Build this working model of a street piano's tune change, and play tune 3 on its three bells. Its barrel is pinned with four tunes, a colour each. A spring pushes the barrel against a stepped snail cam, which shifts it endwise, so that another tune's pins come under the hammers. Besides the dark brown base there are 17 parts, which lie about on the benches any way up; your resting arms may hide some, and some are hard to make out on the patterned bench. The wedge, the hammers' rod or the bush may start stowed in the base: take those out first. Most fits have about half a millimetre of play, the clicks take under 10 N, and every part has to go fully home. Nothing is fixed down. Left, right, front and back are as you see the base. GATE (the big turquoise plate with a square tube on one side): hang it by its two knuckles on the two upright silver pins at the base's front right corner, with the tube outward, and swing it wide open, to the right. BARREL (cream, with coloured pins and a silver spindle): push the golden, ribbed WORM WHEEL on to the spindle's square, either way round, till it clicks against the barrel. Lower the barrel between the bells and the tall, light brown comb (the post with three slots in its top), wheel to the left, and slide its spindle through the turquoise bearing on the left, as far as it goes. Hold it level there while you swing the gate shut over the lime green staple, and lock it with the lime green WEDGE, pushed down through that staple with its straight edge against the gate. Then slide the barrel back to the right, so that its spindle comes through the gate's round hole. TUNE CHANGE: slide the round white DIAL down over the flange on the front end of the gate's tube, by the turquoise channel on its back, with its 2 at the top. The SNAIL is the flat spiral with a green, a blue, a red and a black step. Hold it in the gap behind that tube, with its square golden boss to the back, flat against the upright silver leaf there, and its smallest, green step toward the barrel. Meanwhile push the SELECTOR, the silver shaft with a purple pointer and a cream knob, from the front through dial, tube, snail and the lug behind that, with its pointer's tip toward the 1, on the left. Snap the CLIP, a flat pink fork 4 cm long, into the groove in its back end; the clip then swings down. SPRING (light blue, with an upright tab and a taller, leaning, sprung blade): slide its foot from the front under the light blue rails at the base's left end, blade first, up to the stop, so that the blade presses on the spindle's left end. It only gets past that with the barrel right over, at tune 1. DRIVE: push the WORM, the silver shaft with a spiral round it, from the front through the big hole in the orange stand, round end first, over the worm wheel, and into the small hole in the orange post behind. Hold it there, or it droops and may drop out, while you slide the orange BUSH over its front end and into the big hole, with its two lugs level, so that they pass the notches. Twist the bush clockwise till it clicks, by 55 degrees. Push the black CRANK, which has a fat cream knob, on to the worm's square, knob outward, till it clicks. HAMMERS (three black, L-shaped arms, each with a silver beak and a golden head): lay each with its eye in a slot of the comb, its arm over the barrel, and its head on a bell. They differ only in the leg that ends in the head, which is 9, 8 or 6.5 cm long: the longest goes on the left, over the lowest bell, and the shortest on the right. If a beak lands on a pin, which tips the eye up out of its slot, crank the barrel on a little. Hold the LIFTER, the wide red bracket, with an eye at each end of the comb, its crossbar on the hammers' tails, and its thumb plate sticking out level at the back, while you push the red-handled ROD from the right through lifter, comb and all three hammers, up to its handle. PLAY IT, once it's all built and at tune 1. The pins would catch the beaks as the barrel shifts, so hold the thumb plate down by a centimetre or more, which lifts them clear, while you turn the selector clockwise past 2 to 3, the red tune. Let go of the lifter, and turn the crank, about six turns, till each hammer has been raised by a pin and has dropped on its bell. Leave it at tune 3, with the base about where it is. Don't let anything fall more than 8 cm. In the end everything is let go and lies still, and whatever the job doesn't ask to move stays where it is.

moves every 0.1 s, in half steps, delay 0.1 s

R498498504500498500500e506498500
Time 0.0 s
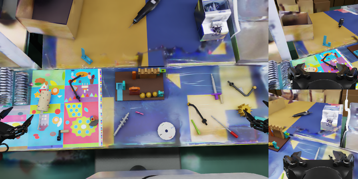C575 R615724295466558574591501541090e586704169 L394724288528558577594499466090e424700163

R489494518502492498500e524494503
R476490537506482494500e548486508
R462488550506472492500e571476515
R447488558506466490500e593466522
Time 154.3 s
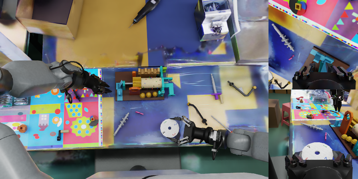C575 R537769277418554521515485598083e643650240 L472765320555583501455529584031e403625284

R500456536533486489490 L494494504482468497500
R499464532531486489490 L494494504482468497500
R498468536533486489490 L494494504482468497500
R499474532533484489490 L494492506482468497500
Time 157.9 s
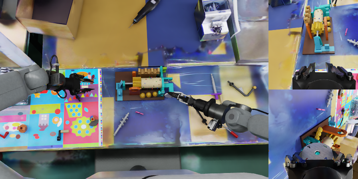C575 R542762315430554546440420501083e641648245 L455755320560578517511514402031e381626262

L490494490480470493500
L495492488478470491500
L493492488478470491500
L493494488480470491500
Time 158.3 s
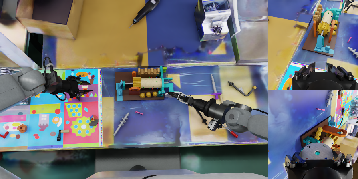C575 R542762315430554546440420501083e641648245 L453754318561577519534497406031e379627257

L493494488480470491500
L493494484478470491500
L493492484478470491500
L495492484478470491500
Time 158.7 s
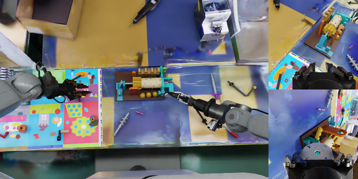C575 R542762315430554546440420501083e641648245 L451753315561577521554480418031e376628252

L495492484478472491500
L493492484480472491500
L493492484480470491500
L493494480478470491500
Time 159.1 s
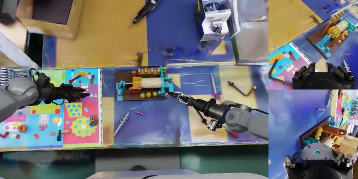C575 R542762315430554546440420501083e641648245 L449751312561576523568464436031e373629246

L495492482478472489500
L498494490488484493500
L496496492490486496500
L496494490486482493500
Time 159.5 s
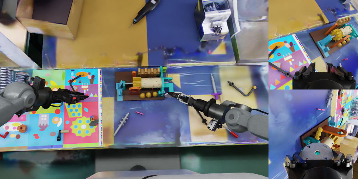C575 R542762315430554546440420501083e641648245 L448750309561575523575453454031e371630240

L494496490488482495500
L498496494494490498500
L500496494494492496500
L498496494492488496500
